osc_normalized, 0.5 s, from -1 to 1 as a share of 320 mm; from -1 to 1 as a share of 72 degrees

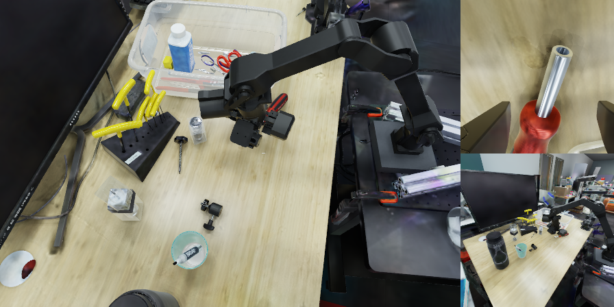R 386 -28 45, -17 -31 -93, 92 -38 -4, 45. Camera 429 404 701, 3 -45 -89, -100 -7 0

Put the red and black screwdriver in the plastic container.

[-0.015, -0.024, -0.065, 0.005, -0.012, -0.003, 0.29]
